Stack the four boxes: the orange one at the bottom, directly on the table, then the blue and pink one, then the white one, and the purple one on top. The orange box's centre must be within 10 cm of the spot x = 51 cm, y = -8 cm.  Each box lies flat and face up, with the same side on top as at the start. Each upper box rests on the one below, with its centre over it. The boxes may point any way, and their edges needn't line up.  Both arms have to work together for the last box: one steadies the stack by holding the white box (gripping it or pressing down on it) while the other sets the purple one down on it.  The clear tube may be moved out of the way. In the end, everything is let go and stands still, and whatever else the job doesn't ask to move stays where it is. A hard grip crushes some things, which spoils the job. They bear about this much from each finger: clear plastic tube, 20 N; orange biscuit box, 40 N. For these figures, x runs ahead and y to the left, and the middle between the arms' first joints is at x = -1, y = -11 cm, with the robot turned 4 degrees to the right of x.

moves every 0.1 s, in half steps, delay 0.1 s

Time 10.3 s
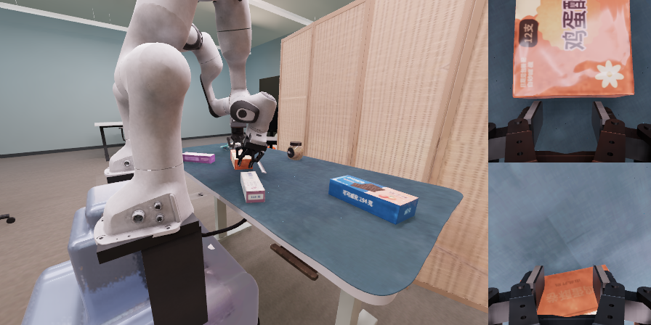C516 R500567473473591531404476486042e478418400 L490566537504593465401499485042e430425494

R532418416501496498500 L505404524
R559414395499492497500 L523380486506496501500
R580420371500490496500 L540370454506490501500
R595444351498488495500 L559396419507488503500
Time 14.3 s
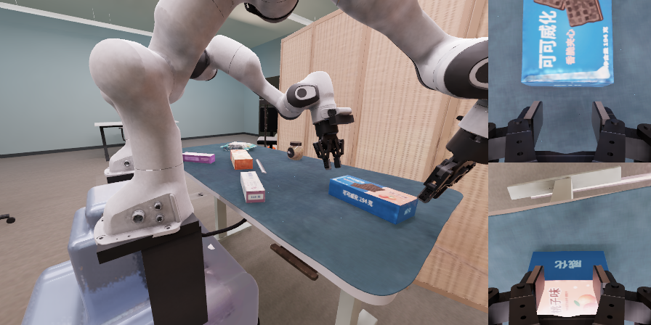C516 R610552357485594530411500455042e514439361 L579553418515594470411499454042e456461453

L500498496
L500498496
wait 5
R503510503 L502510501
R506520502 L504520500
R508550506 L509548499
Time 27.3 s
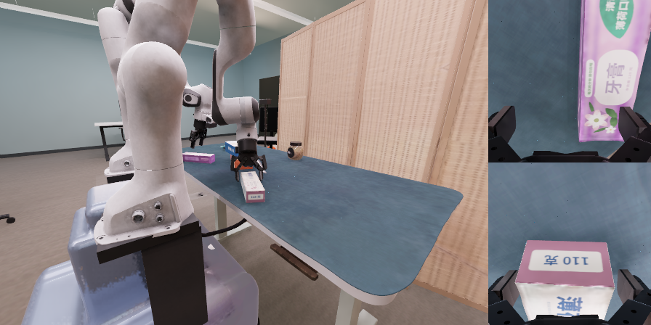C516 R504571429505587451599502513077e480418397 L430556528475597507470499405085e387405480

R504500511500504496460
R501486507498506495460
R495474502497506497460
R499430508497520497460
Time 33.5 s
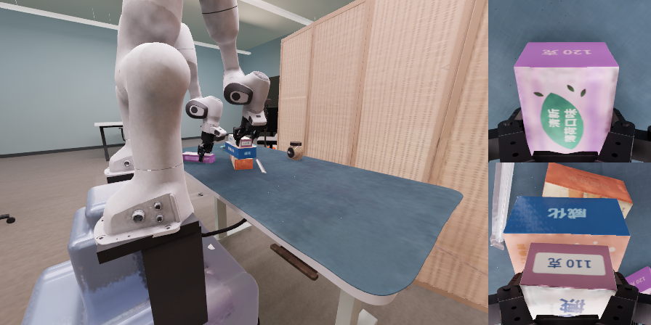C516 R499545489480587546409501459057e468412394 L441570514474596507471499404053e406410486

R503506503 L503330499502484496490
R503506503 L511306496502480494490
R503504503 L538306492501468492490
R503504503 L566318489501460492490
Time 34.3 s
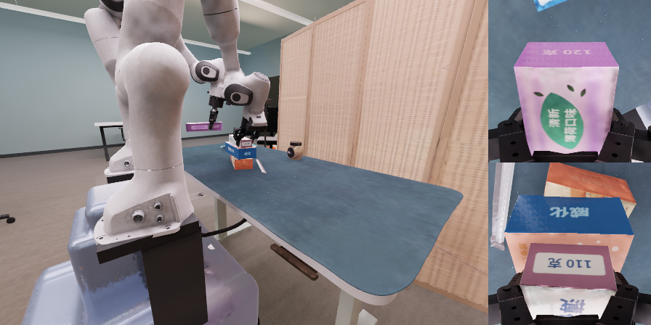C516 R499546490480587546409500459057e469412394 L457526515476597498509500400053e380404471

L683486490498426506490
L688504494497426507490
L665526497497438507490
L641540497497452507490
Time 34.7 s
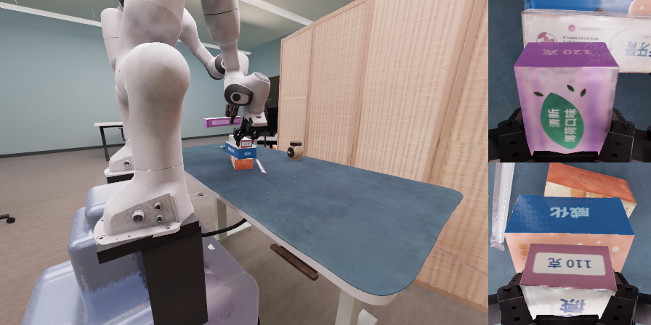C516 R499546490480587546409500459057e469412394 L482521512480597489544499410053e395406477

L594542499498470506490
L558536501499482506490
L531520505501490503490
L517504505502492501490
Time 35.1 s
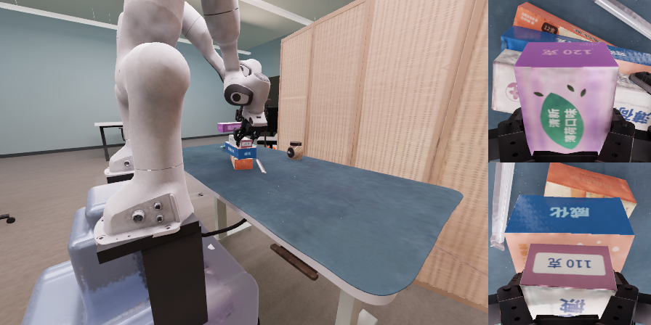C516 R499546490480587546409500459057e469412394 L495528511479596485557500418053e410410482

L514494504
L510492502
L509492504
L507494503
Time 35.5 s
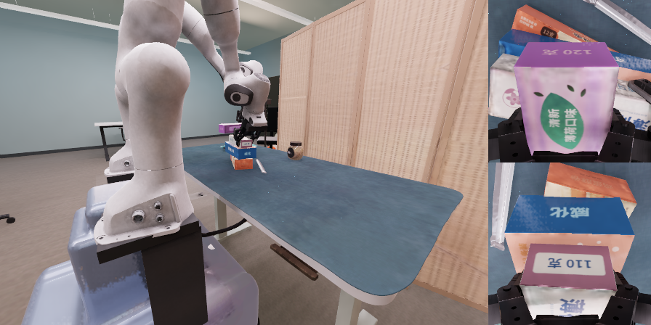C516 R499546490480587546409500459057e469412394 L497529511479596485558500419053e411411483

L506494502
L504496502
hold
hold
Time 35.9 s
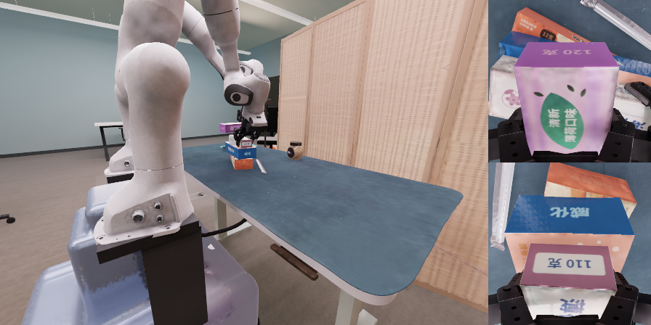C516 R499546490480587546409500459057e469412394 L498528512479597485559500420053e411411483

hold
hold
hold
hold
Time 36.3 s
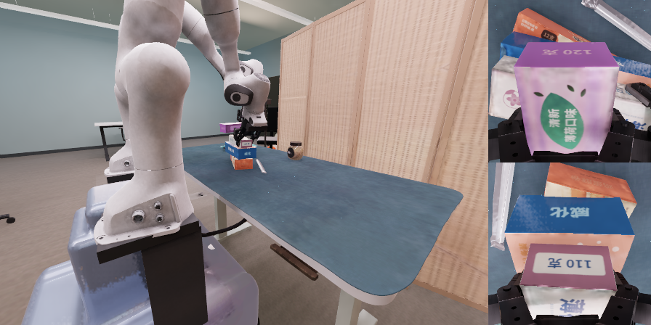C516 R499546490480587546409500459057e469412394 L498528512479597485560500420053e412411483

hold
L500506500
L503512503
L506526507500502500490
L511540509
L513544510
L515546511
L513536510
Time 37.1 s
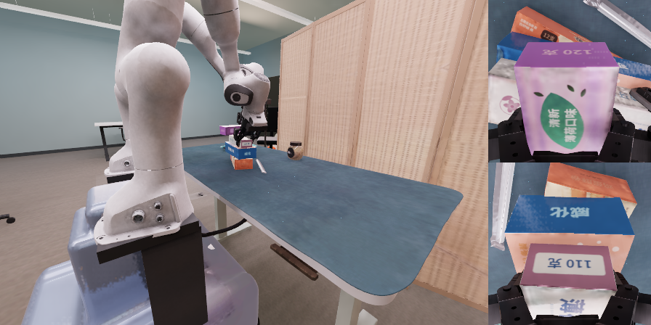C516 R499546490480587546409500459057e469412394 L497532512478596484560501420053e414412484

L511524509
L510514507500504496527
L508506506500504496527
L505498504500504496527
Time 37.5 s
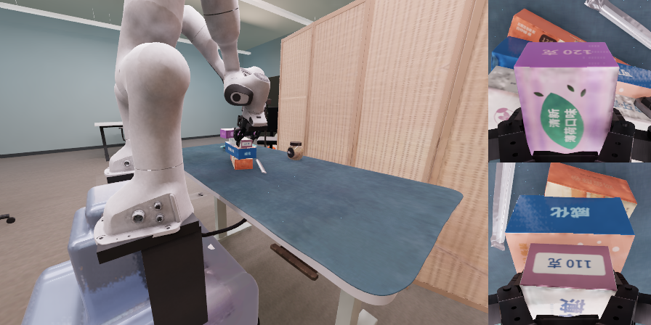C516 R499546490480587546409500459057e469412394 L498535512477596484560501420056e416413485

L498494504500504496521
L495470502500504496512
L491446501500504496500
R499500497499500502521 L482416512
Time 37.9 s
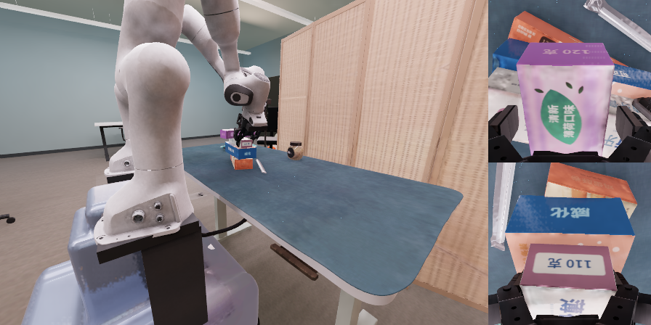C516 R499546490480587546409501459057e469412394 L498535513478596484560501420080e416413485

R499500497499500502521 L473394523
R501496494499500502521 L461386540
R502492490499500502515 L453388554501506498500
R504476476499500502507 L454414550501506498500
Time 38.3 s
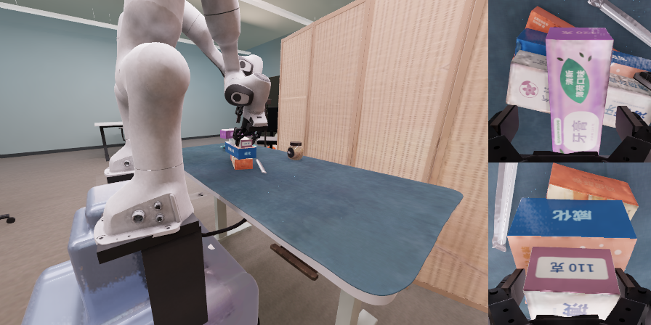C516 R500546490480587545409501459072e469412394 L497522515478596484560500420080e410410483

R509460460 L462442542501506498500
R512434438 L473472528503506499500
R513414419 L482492516502508501500
R513396403 L487502510502508501500
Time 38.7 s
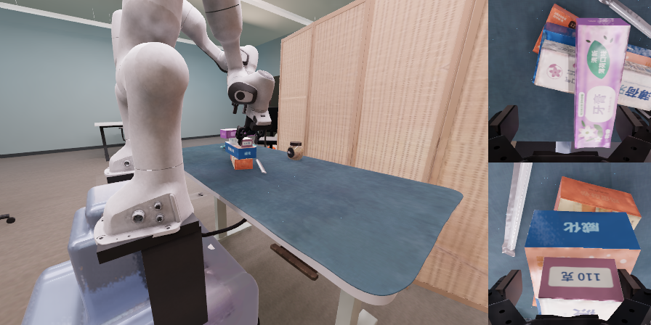C516 R504543486480587545409501459078e467411391 L492509520480596483561499421080e403408481

R513388394 L489506510504508502500
R502402409 L489506510504506502500
R491420424 L489506510504506502500
R478448451 L490506509502506501500
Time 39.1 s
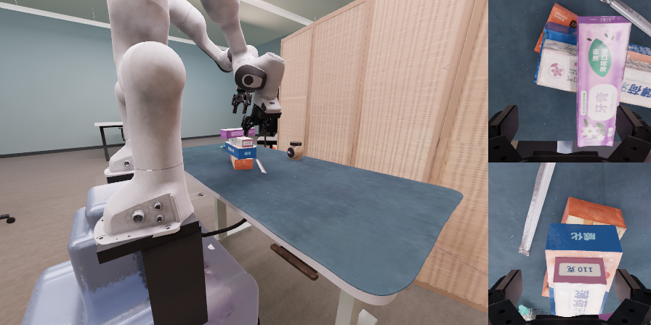C516 R511531474481587546409502458078e459406381 L492509521479596484560499420080e403408481

R471470470 L491504505
R469482482 L495504502
R471488485 L497502501
R474488489
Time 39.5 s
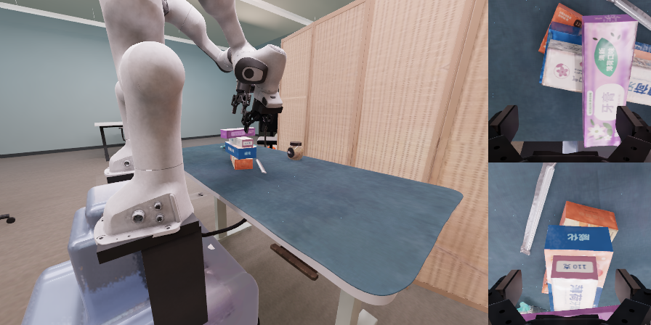C516 R511527470481587546409502458078e454405377 L491510522479596484559500419080e403408482

R475486492
R479484493
R485486494
R491492496
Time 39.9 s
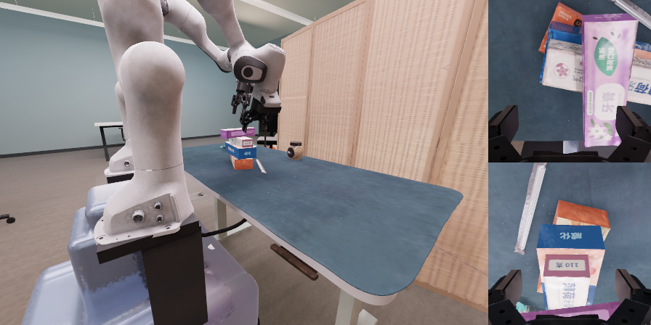C516 R509526469479587545409500458078e452405376 L490510522478596484558500419080e403408482

R494498498
hold
R501504503
R503504503
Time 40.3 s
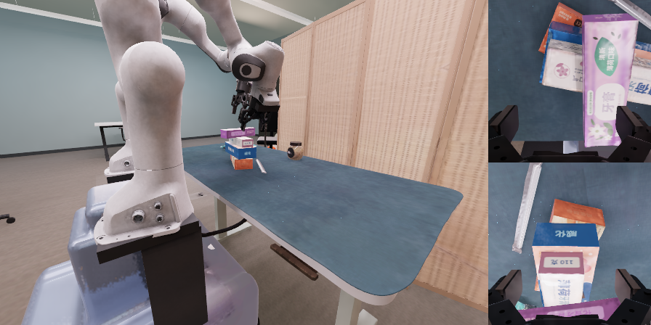C516 R507525469479587545409500459078e450404375 L490510522478596484558500419080e403408482

R505502504
R505502504
R503502503
R503502503
R502502505
R503502503
R503502503
R505502504
R505500504
R504500506
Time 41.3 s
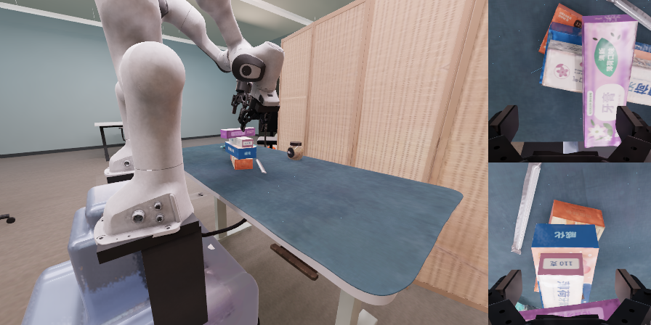C516 R507526468479587545409499459078e450404375 L491510522479597485558500419080e402408481

R502500505
R503500503
hold
hold
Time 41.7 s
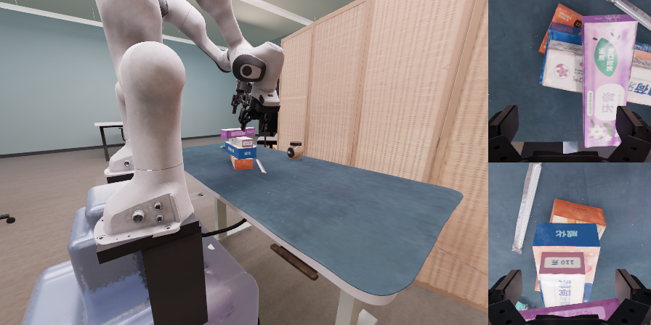C516 R508526469479587545409499459078e451404375 L491510522479597485558500419080e402408481

hold
hold
hold
hold
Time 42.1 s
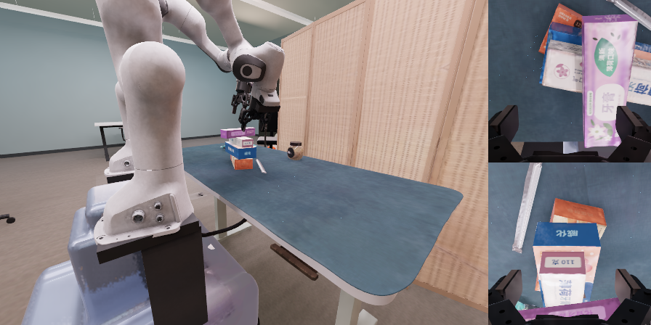C516 R508526469479587545409499459078e451404376 L491510522479597485558500419080e402408481

done
